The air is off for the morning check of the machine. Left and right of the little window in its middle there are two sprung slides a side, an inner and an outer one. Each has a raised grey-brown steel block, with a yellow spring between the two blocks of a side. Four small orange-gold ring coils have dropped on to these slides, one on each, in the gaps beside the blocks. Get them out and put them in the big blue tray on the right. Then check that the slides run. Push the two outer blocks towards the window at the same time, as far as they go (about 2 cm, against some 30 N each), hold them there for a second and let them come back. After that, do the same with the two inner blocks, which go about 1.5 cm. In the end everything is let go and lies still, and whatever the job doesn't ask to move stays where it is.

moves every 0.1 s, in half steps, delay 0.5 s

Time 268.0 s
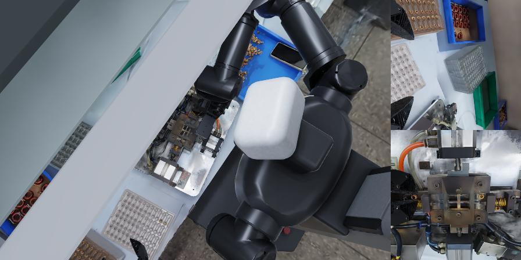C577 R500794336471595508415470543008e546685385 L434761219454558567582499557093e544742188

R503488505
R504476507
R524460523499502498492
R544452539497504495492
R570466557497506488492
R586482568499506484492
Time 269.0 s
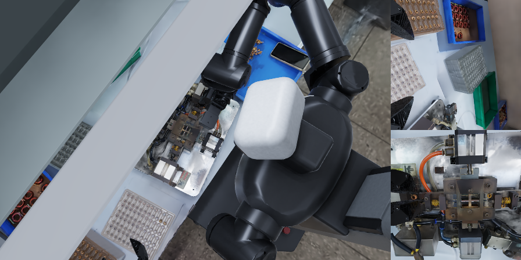C577 R507785342474596507414474545008e556678390 L434761219454558567582499557093e544742188

R599542548500510478492
R593556538500510478492
R585568526499510477492
R576574518499508479492
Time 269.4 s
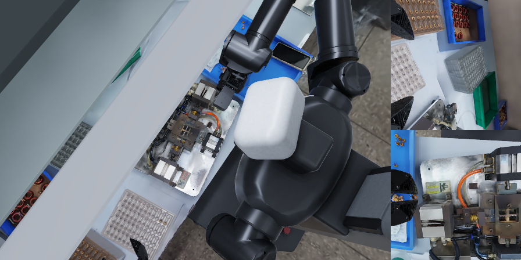C577 R526784356487599508414485549008e575673396 L434761219454558567582499557093e544742188

R564574511501506483492
R559574510499506484492
R540568507500504488492
R531564508502504492492
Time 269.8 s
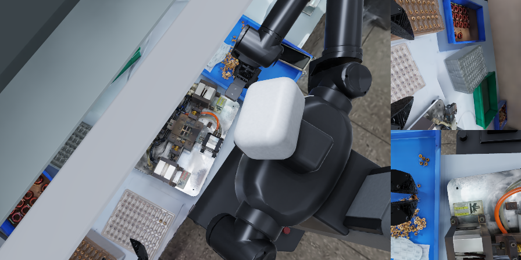C577 R545792365502600509416497555008e585674397 L434761219454558567582499557093e544742188

R519556504
R512548504
R505534504
R504526502
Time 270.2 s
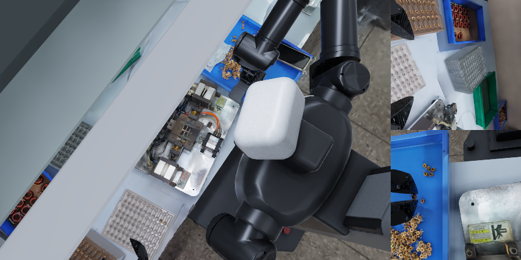C577 R556807368513599508419506558008e582681397 L434761219454558567582499557093e544742188

R501514502500500500514
R501506502500500500510
R498502501500498500508
hold
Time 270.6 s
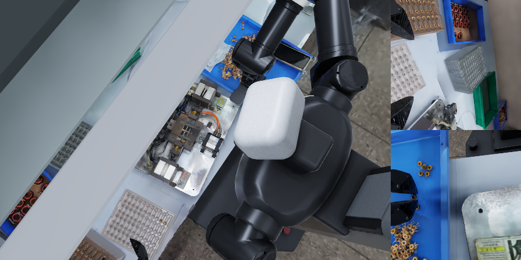C577 R559817369515598508420507559008e579686396 L434761219454558567582499557093e544742188

hold
hold
hold
R499488498
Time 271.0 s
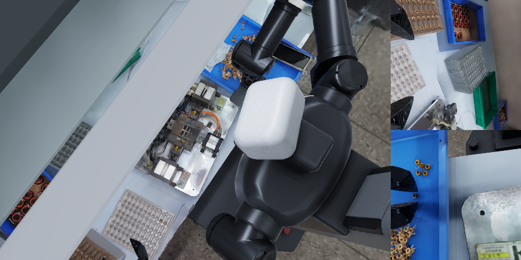C577 R560819369515598508420508559016e578688396 L434761219454558567582499557093e544742188

R499474498
R487440494497500499500
R476416492
R441404493493496500500
R418402491489494498500
R394406494488492500500
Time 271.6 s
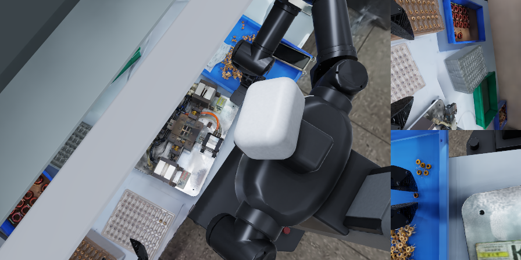C577 R559818369515598509419508559017e578687396 L434761219454558567582499557093e544742188

R391414489487492499500
R384432482487492499500
R376446470488492500500
R378468454487494499500
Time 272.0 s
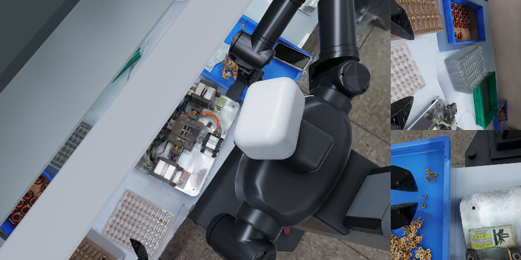C577 R554802367519598504419514558017e578677396 L434761219454558567582499557093e544742188

R379484444487494499500
R385498438488494496500
R385502435488494496500
R396514438489496498500
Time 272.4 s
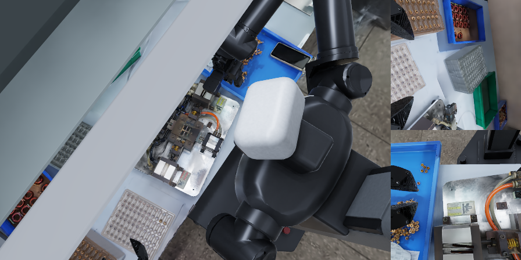C577 R533787363522597495417521551017e567667393 L434761219454558567582499557093e544742188

R408522445492496498500
R439536460498496497500
R462546470503498498500
R485540481
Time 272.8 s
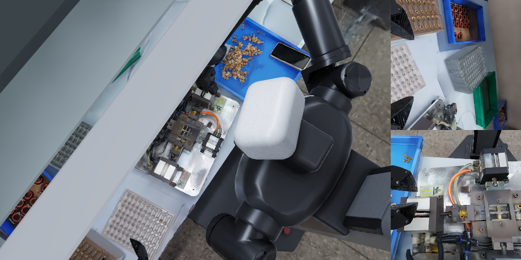C577 R509783352525596487415528545017e549667385 L434761219454558567582499557093e544742188

R494530490503500498500
R494514499
R497506499e501514502
Re506512506
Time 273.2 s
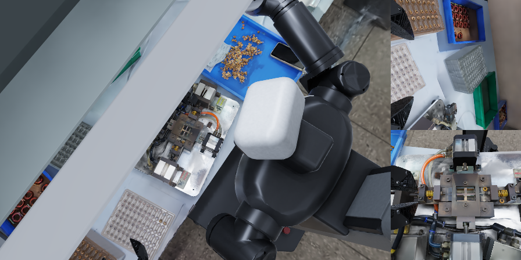C577 R493788342527595484415531542017e534673376 L434761219454558567582499557093e544742188

hold
hold
hold
hold
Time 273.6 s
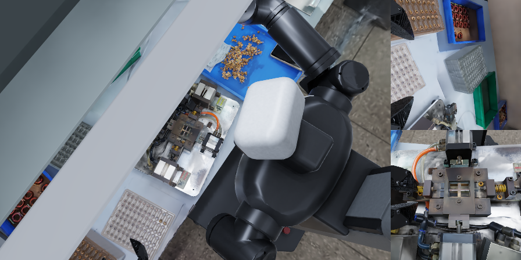C577 R492793341528595486415532542017e531678372 L434761219454558567582499557093e544742188

R502508499
R502516499
R502522499
R500524500
R500522500
R498518501e505524504
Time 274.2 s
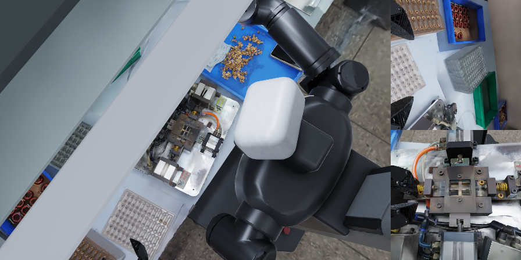C577 R492794341528595486415532542017e531679372 L434761219454558567582499557093e544742188

R498512501e506522506
R502508499
R501506502
R501506502
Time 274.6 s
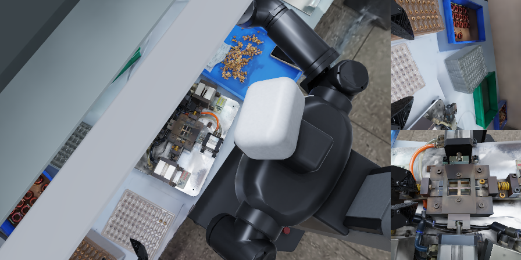C577 R492797340529595485415532542017e531682372 L434761219454558567582499557093e544742188

R501506502
R499506503
R497506502
R495504503e505516504
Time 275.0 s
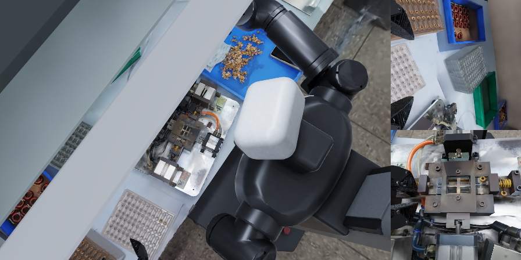C577 R492799340528595486415531542017e531685373 L434761219454558567582499557093e544742188

R493504504e505518504
R497504502
R495502503
R493502504
R495500503
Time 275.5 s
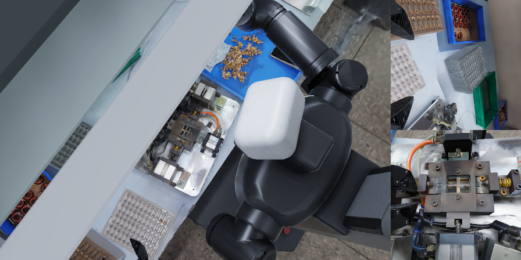C577 R492799340528595486415532542018e531685373 L434761219454558567582499557093e544742188

R497500502
R498498501
R498496501
R498490501e507506507
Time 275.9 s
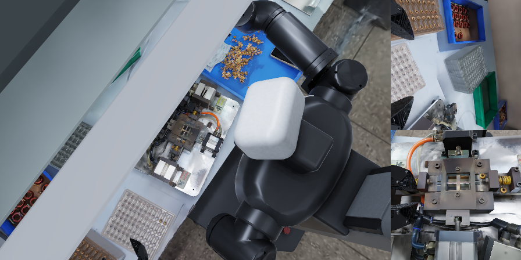C577 R491800340528595486415532542018e532687373 L434761219454558567582499557093e544742188

R500486500e508504509
R506486494
R510484494
R508482495
R507484496
R503490498
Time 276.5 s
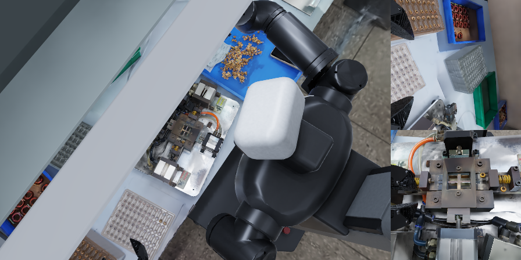C577 R490798341528595486415531542018e532687373 L434761219454558567582499557093e544742188

R497496499
R497500502
hold
hold
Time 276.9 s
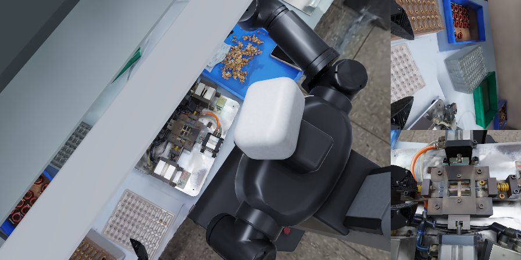C577 R493795340529595486415532542018e533686375 L434761219454558567582499557093e544742188

R496500500
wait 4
R500498500500500504506
R502498499503500508506
R508494497505500516500
R507490496506500525500
R511486491507498529500
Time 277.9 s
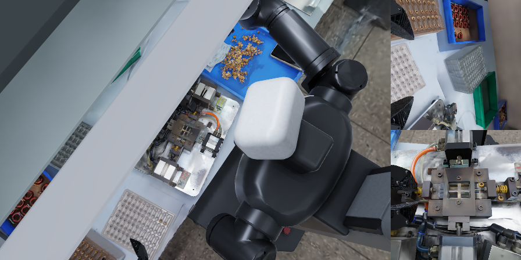C577 R493794340528595486415532542018e534686375 L434761219454558567582499557093e544742188

R512488490509498532500
R513490487510500531500
R514492489510500531500
R514494484510498531500
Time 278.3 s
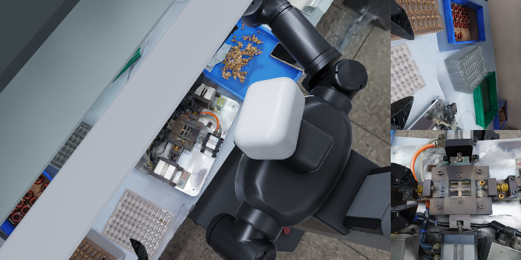C577 R493794340519598489413522544023e537686378 L434761219454558567582499557093e544742188

R517498486509500530500
R515500483510500527500e523532507
R516502488510500527500e515528502
R512500492512498526500
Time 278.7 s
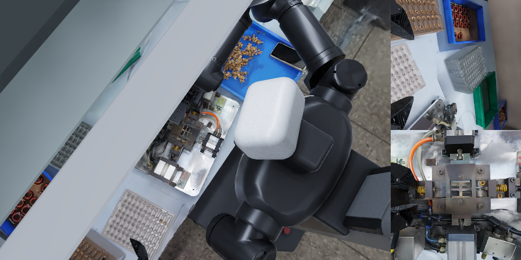C577 R494792340496600498411498545023e546689384 L434761219454558567582499557093e544742188

R518506491513500525500
R513506487514500529500
R517510482514500529500e518560484
R519512488516502528500e510546482
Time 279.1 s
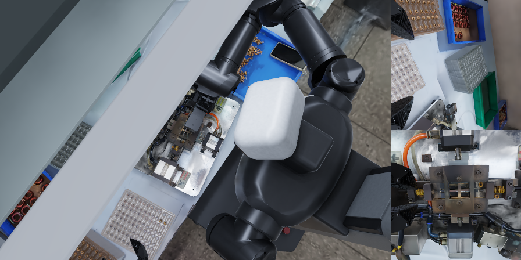C577 R496791338474596507414474544023e552698386 L434761219454558567582499557093e544742188

R517516494520502528500
R517520494517500523500
R519522488512500516500e493518485
R511510495509502511500e480494494
